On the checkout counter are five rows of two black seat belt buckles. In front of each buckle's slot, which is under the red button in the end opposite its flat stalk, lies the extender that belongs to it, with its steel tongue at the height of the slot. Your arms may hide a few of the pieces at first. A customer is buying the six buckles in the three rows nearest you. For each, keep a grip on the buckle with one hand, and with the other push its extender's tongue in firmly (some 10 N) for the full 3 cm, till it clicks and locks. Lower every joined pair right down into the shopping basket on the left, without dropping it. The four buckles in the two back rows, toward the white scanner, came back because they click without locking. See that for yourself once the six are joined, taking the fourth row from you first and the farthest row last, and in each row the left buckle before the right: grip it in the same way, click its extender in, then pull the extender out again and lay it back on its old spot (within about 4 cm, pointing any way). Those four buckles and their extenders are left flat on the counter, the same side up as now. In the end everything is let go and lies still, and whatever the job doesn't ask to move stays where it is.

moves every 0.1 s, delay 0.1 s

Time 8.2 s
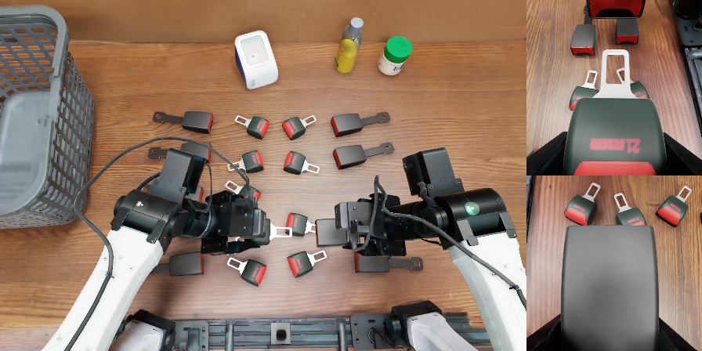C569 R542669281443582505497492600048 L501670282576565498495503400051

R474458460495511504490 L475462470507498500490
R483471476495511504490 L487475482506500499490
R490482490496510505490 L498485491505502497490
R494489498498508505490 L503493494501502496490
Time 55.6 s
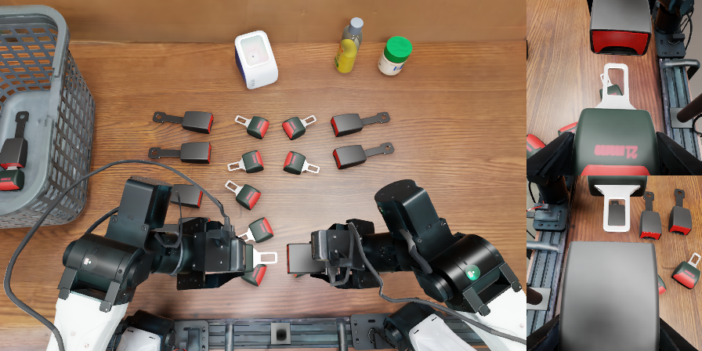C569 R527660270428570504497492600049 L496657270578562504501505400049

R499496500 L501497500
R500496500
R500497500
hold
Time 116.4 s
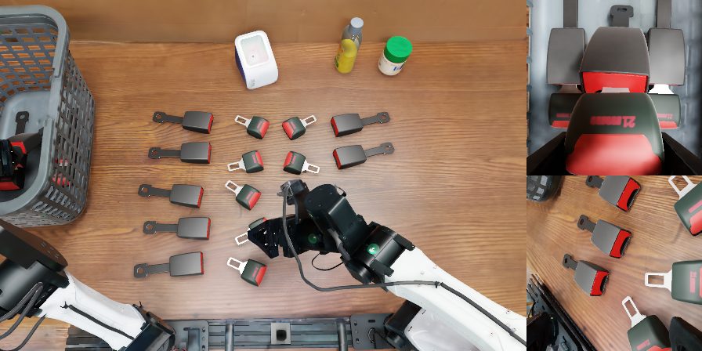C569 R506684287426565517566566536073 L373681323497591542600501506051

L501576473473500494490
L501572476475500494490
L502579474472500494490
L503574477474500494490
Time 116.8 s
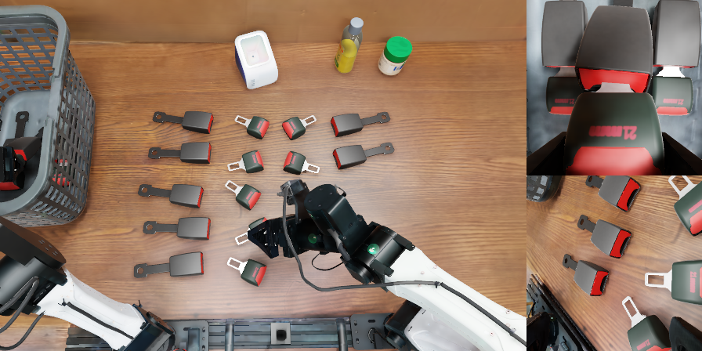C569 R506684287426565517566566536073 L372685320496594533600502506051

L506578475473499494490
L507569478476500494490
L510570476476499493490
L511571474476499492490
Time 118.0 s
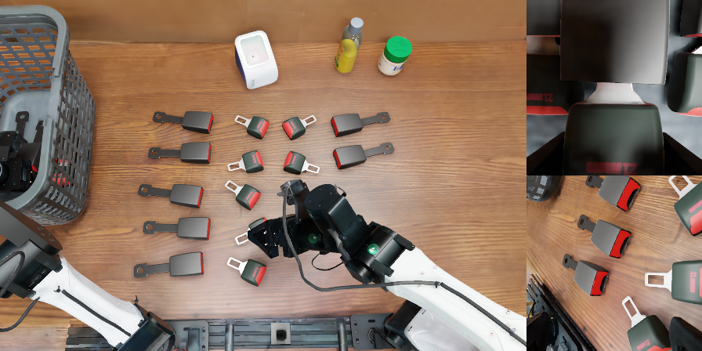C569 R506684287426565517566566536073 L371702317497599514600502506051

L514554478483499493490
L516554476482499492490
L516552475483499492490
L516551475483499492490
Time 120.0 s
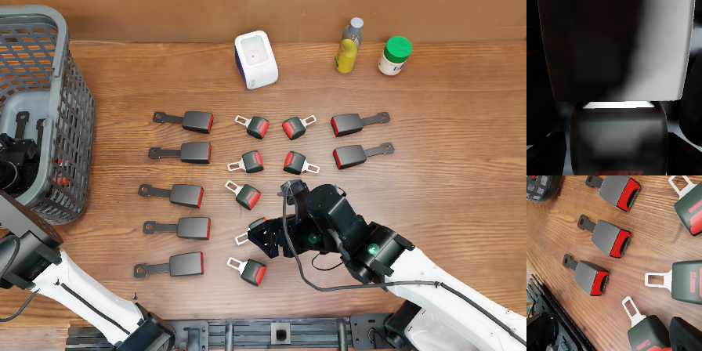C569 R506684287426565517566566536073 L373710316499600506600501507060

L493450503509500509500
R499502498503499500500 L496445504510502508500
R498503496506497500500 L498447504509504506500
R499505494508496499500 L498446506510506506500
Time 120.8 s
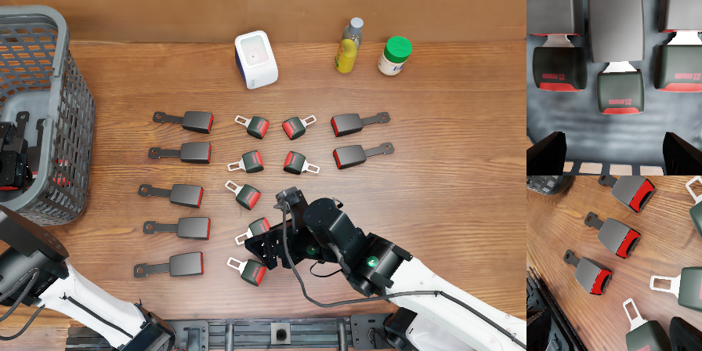C569 R504685284423561520561562549073 L374687316491598516600508503060

R499509493517493497500 L510439504512513507500
R499509494516493497500 L510443504511512506500
R499509494517493497500 L510440503512513507500
R499510493518493497500 L511439502513513507500
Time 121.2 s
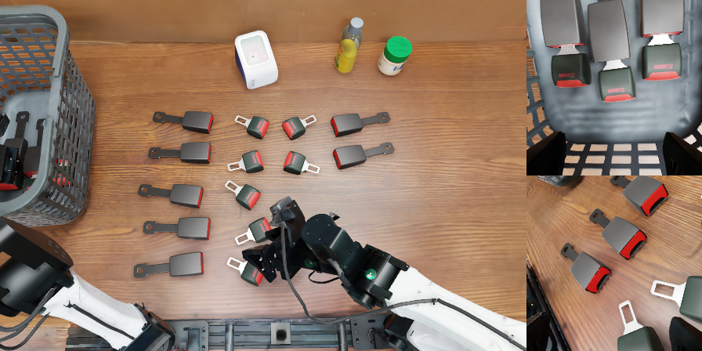C569 R503687281421557523557553563073 L377675316490597523599511494060

R499509493516494497500 L511444501512512507500
R499512494516494496500 L511442496513512508500
R498514494517493495500 L511442491513513508500
R499516494516493495500 L510446490512512507500
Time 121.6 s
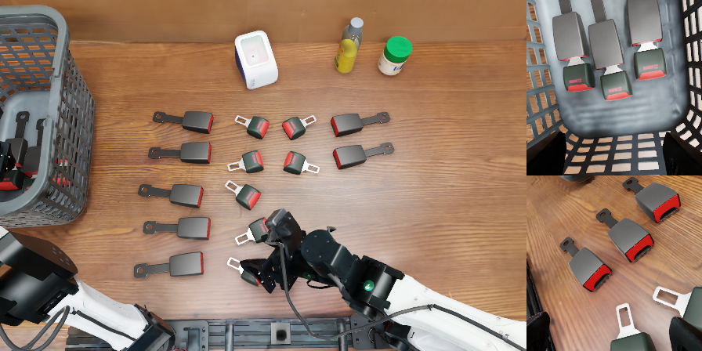C569 R501689277419553526551541576073 L380663315490595531598515485060

R500519494516493494500 L512444489513513508500
R500521493517493494500 L515445487513513508500
R500520493515494494500 L515449488512513507500
R500525494515494494500 L523454487512514506500
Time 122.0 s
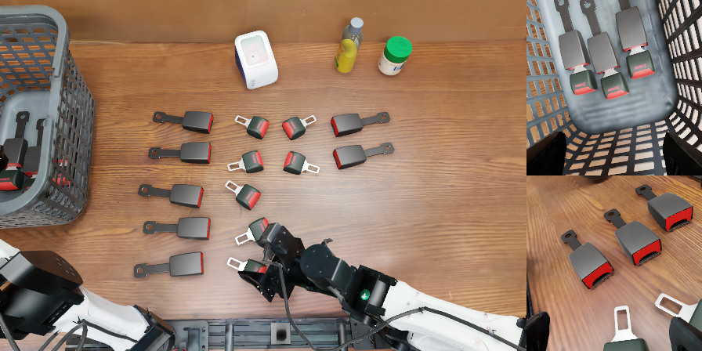C569 R500692274417549528544527586073 L385651312490592538595520476060

R500528494516494495500 L529460485512516505500
R502530495514495494500 L530467485510514504500
R505529497508497491500 L535474486509515503500
R505524499504499491500 L539481489508516502500
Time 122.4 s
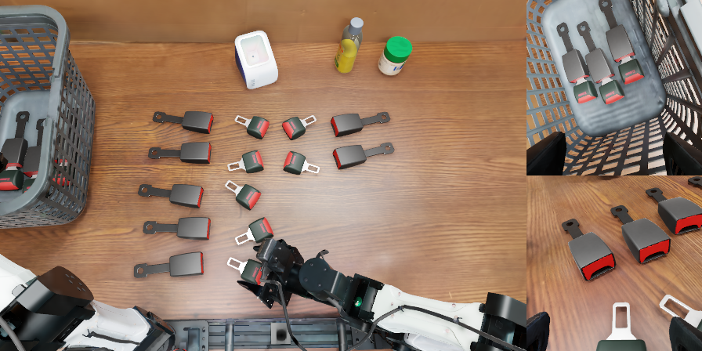C569 R499698272416546529539513591073 L393641308492588547590526466060

R504520500502499493500 L545483490508517502500
R503515500501499495500 L547488488507518502512
R503511500501500496500 L550492488507519502512
R502507500 L548497487507520502506
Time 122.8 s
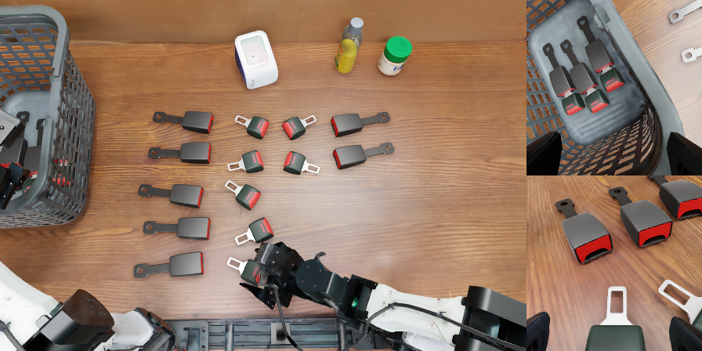C569 R499703271418550529538509592073 L405639303498586551585528455068

R502507500 L533496492506515502500
R502507500 L531500493506515501500
R502507501 L534507491505516500500
R502505500 L541511488505518500500
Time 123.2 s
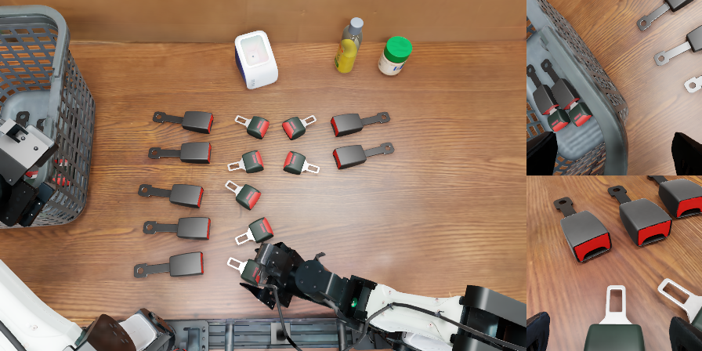C569 R500703271419550529538508592073 L416642299506585552578529444071

R501503500 L531503492506515501500
L528507493506515501500
L527516492505516500500
L531523489504518500500
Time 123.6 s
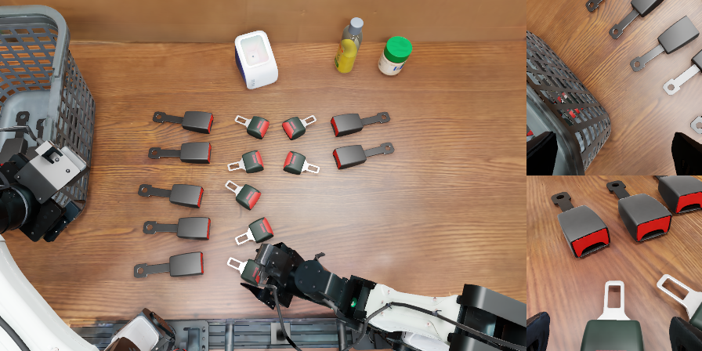C569 R500704271419551530539508592073 L425647295513585551570528434071

L524513493505515501500
L523513493505515500500
L523519492505516500500
L527526490505517499500
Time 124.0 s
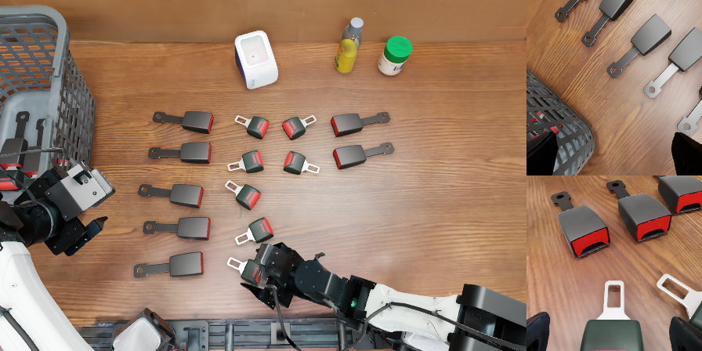C569 R500704271419551530539507592073 L432655292521585548560527425071

L521516494506514500500
L521516494506515500500
L522521493505516499500
L526527490504518498500
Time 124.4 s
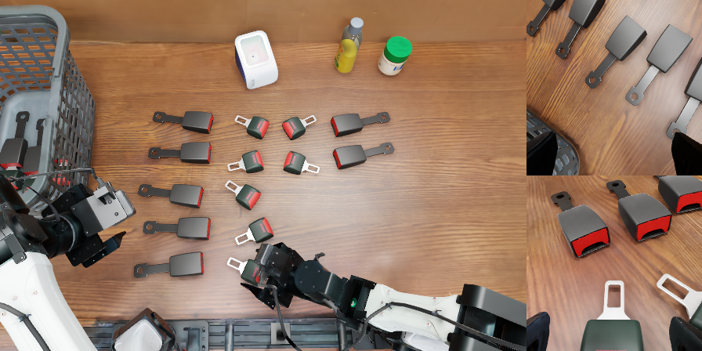C569 R500704271419551530539507592073 L438665288528585544550526418071

L519517494505514499500
L520517494506514499500
L522521493506515499500
L526528490505517498500
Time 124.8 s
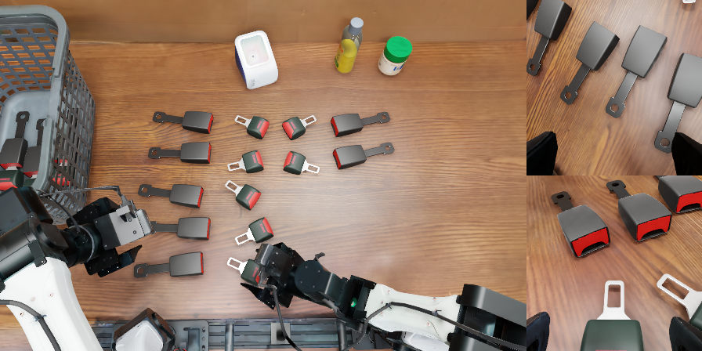C569 R500704271419551530539507592073 L444674285535585539539525411071

L519518494505513498500
L518518494505513498500
L520522494506514498500
L524529491505516498500
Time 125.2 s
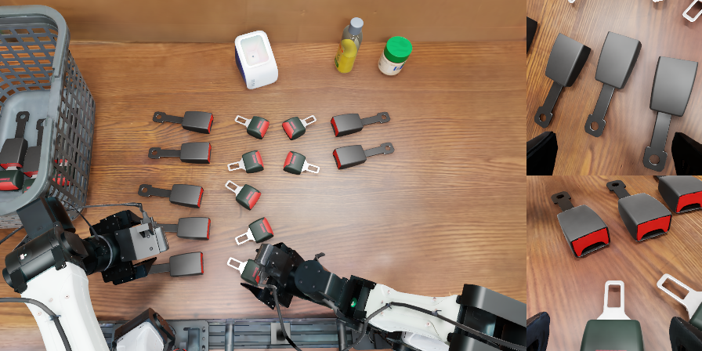C569 R500704271419551530539507592073 L450684282541585534527524407071

L518519494505512498500
L515518495504510497500
L512519497504509497500
L513521495502508496500
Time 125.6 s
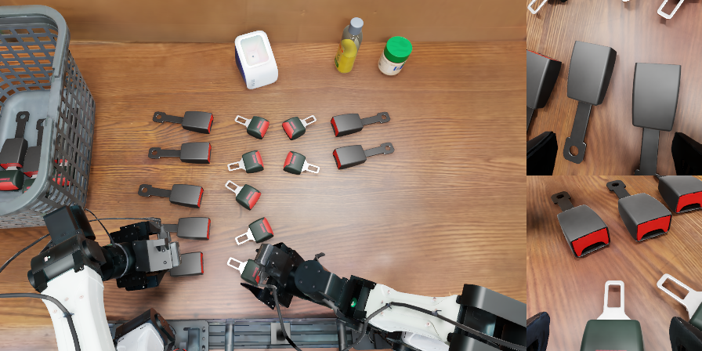C569 R500704271419551530539507592073 L455693279545584529517524404071

L512518496502507496500
L510514497502506496500
L508508499502505496500
L507506500500504495500
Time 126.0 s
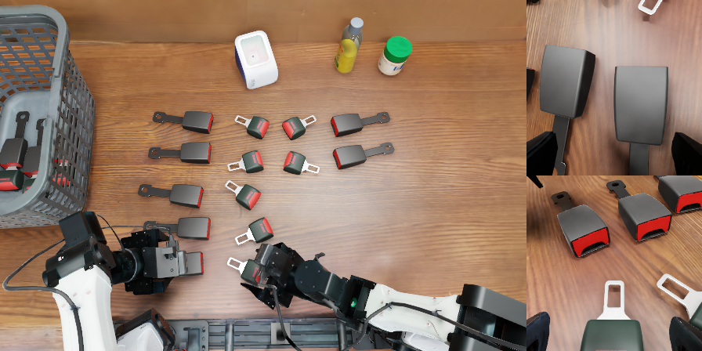C569 R500704271419551530539507592073 L457700277548584525512522403071

L506506501499503494500
L506506501498502494500
L506506501498502494500
L505505501498501494500
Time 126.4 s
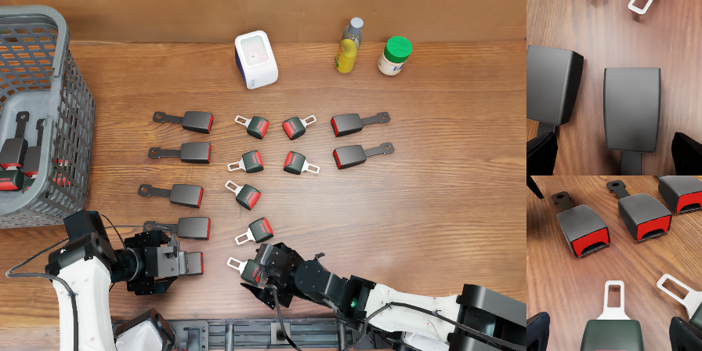C569 R500704271419551530539507592073 L458703276551584520511516402071

L505506500497501494500
L505503501499501495500
L504500502501501496500
L504498503503501497500
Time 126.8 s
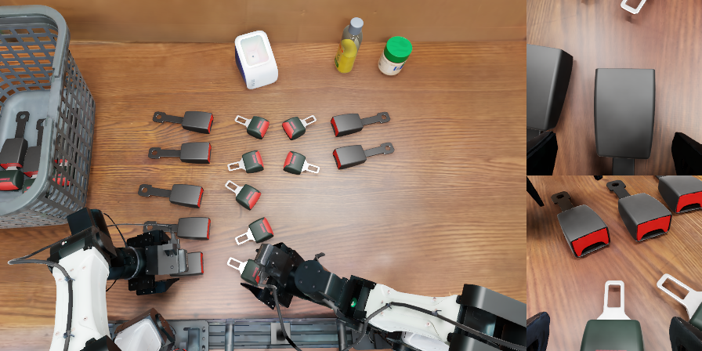C569 R500704271419551530539507592073 L458705275554583514511510401071

L504498503503501497500
L504498503503501497500
L504498503503501497500
L503498502503501498500
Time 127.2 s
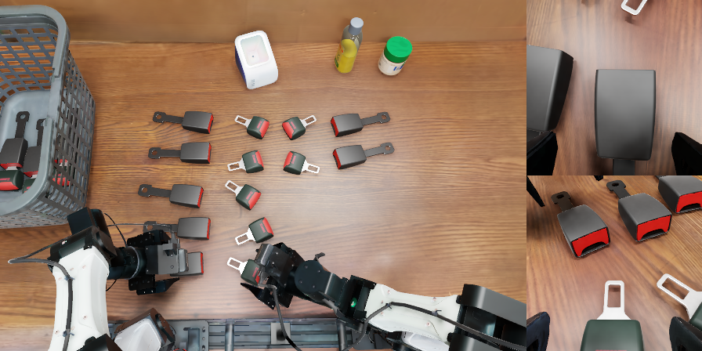C569 R500704271419551530539507592073 L459705276554583515511510401071

L502498502
L501499501
hold
hold
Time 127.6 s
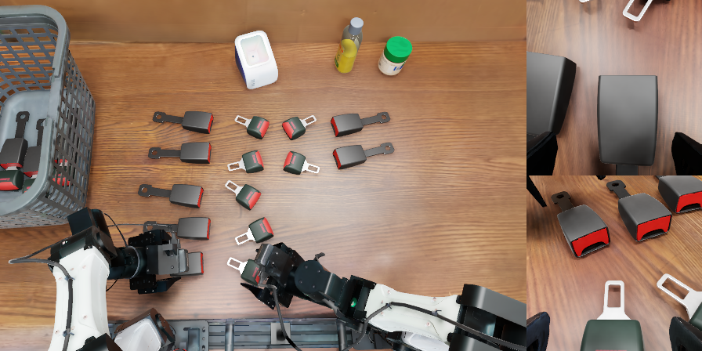C569 R500704271419551530539507592073 L459705276556581516510512401071

hold
hold
R501508498498499498500 L499506500496499498500
R502516496497497495500 L499513500492498497500
R503522495496497494500 L500519498488498495500
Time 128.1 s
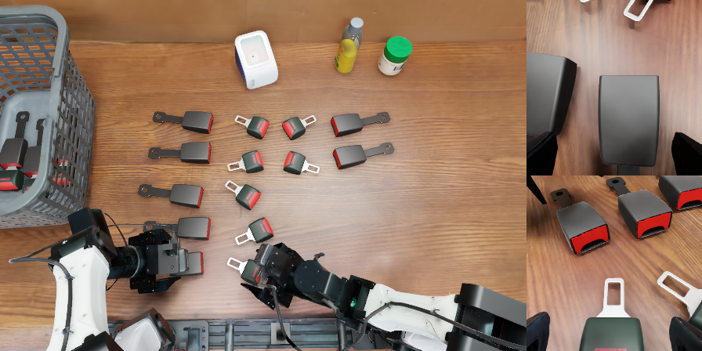C569 R500706271420553529539508592073 L459706276557581515510511401071

R503522496497498494500 L501522496486498494500
R504522497497499494500 L502523493485498494500
R505523498497499494500 L502524491484499495500
R506521499497500494500 L501522490486499496500
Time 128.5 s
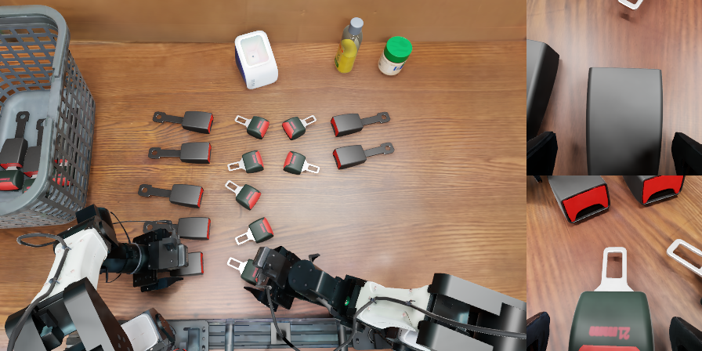C569 R502714270425560526538508592073 L460713276562578505511498401071

R507520499498501494500 L501521490488500496500
R505512500498501496460 L500513492492500498460
R506511500498501496460 L499507494494500500460
R505510497497500496479 L498506492494501502479
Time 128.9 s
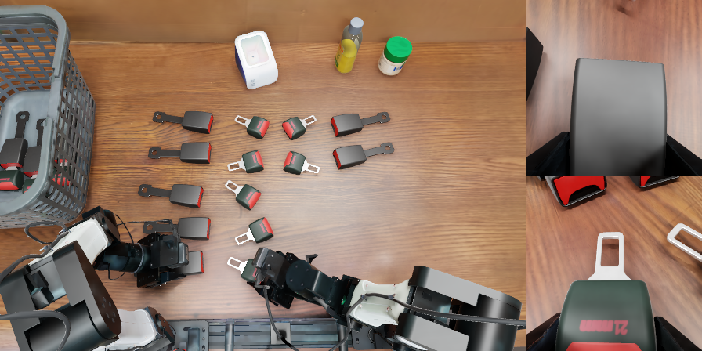C569 R502717271426562527539506592051 L461718275567574500511490401051

R506510497497500496481 L497507492494501503481
R506510497497500496481 L497507492494501503481
R506510497497500496481 L497507492494501503481
R502494499499500501490 L496492497501501506490
R498479500501500505490 L494477502508500509490
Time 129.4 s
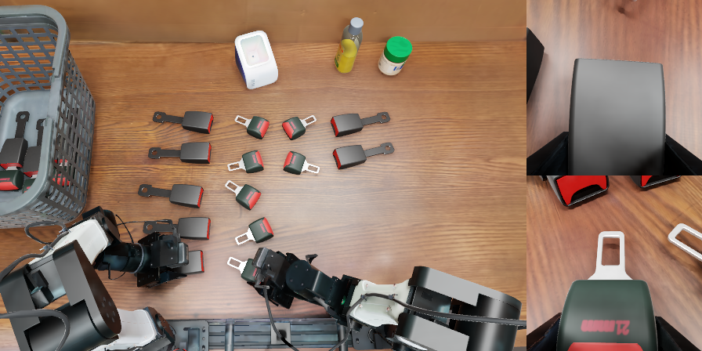C569 R502717271426562527539506592051 L461718275567575500511490401050

R495465501502499510490 L494464505515499511490
R490452502504499515490 L498458510520498509490
R489446506504498514490 L503456513517499505490
R488443510503498511490 L506455516512500501490
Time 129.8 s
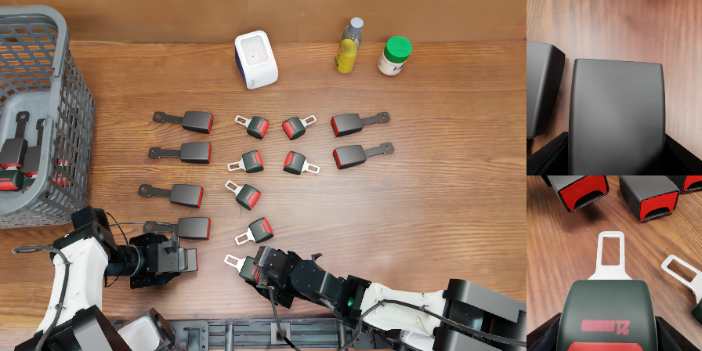C569 R501708270422556528538507592051 L459708276556582512510507401050

R494437509502493505490 L516451514503503495490
R501429507502489501490 L523446514498505490490
R509428502503484499490 L530448508493508487490
R509430497503480498490 L531451506491509487490
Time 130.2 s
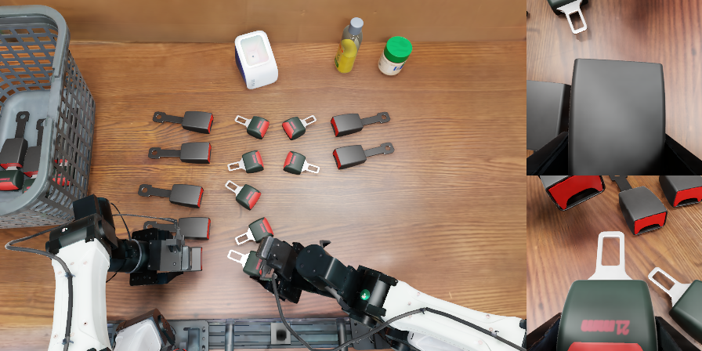C569 R504696272425562522534508594051 L464696275559581505501505400050

R509440496502478496490 L531456504490509487490
R507449495502477495490 L531458504491508488490
R500464495503482500490 L523472505494504491490
R493478495504488504490 L514483506498499493490
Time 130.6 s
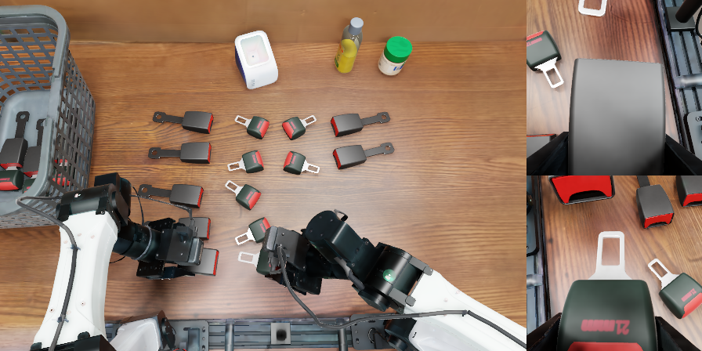C569 R510682271431572507519508598051 L473685273565574484487491401050

R494490494502493504490 L508491504498497495490
R495494494500496503490 L507493502498497496490
R496497494499498502490 L507496501497497496490
R496498494499498502490 L507496500497497496490
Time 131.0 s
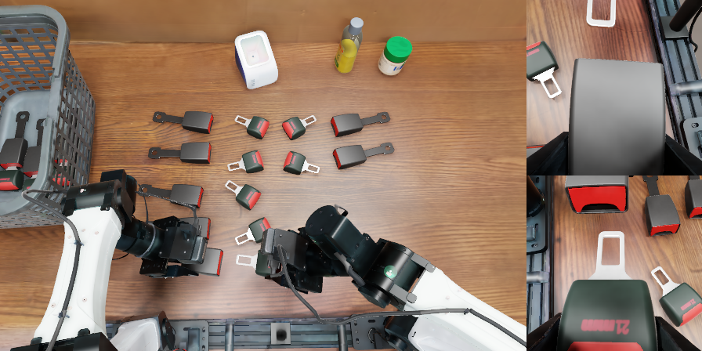C569 R509681270431572504513506599051 L474684273566573483485490402050

R497498496 L507496501497497496490
R498498497 L506495502498497496490
R498499498 L506494502498497496490
R498498498 L506494502498497496490
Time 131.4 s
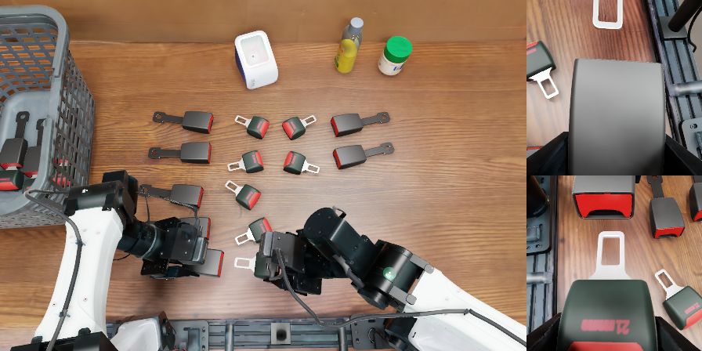C569 R509680269430571504511506599051 L475685273566573482485489402050

R499499498 L506494502498497496490
R500500498 L505495502499497496490
R500500498 L504495502499498497490
R500499498 L502496501
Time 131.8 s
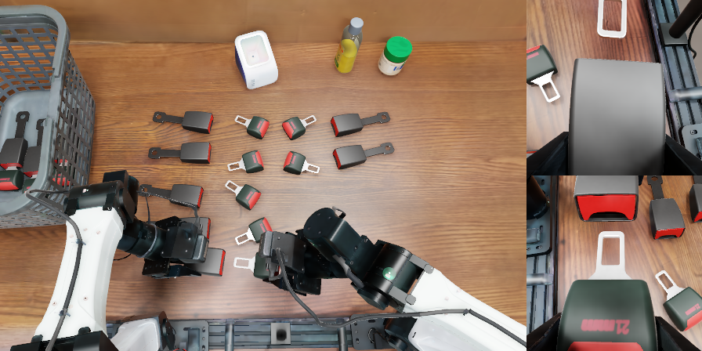C569 R508681269430571503512507599051 L476684273568571482487488402050

R499498499 L501498500
R499498500
hold
hold
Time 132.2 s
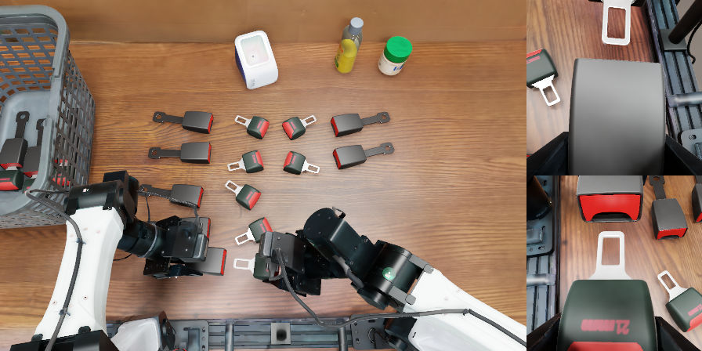C569 R508680269429571503511508599051 L476684273569570482488487402050

R499499498499500501490 L502499499500501500490
R499498497 L505498498499502500490
R499499495498500501490 L506498497
R499499495497501500490 L506498497498502500490
R499500495497501500490 L506498497498502500490
R499500496 L505499498
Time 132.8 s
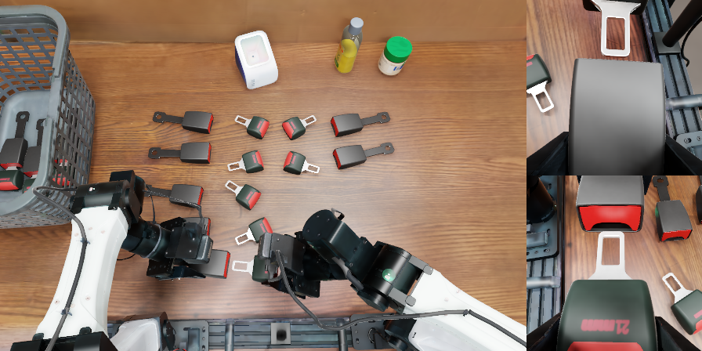C569 R508680268429570501511510599051 L478684272569569479485485402050

R500500498 L502499500
hold
hold
hold
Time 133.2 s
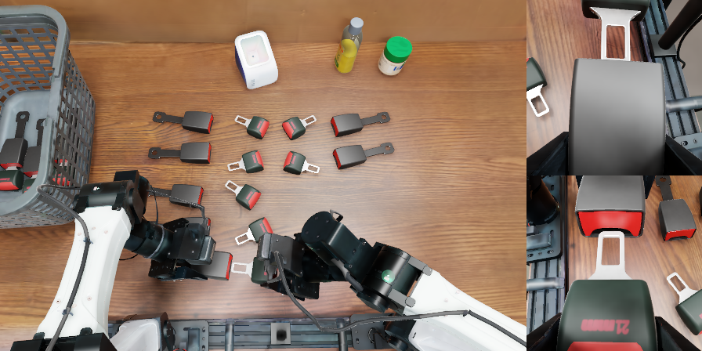C569 R507680267429570500512511599051 L479684271569569478484484403050

R500500498498501500490 L503499500499500501490
R499500497497502500490 L505499498498500501490
R499499495496502500490 L507498497497500501490
R499499495495502500490 L507498497496500501490
R498498495495502501490 L510496496496500499490
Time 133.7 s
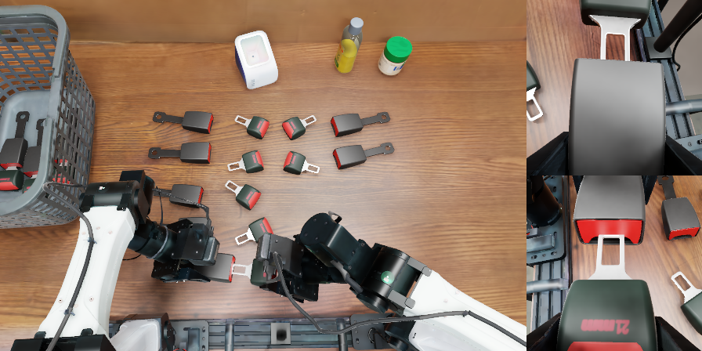C569 R507680266429570499513514598051 L481683270568569475483481403050

R497498494495502502490 L513494496496500497490
R494494493495501503490 L520488496495499492490
R492490494495501505490 L526482496494497488490
R489485496498499506490 L528477499494496484490
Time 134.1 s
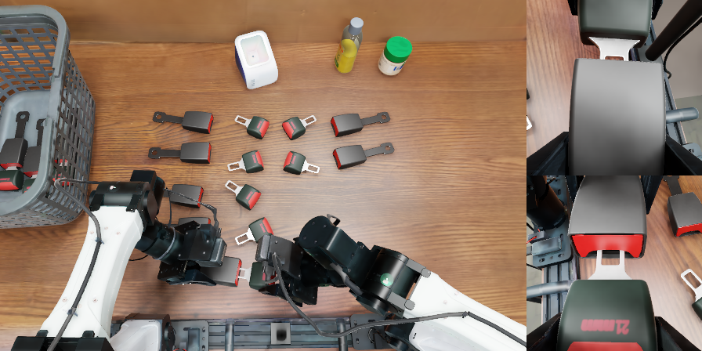C569 R507680264429570497515519597051 L484683268568568470482476405050

R485481499500498508490 L533470502495494477490
R482476501502497510490 L537463505496492472490
R479472502503497512490 L541456507496491467490
R480473502504496511490 L540456507497491467490
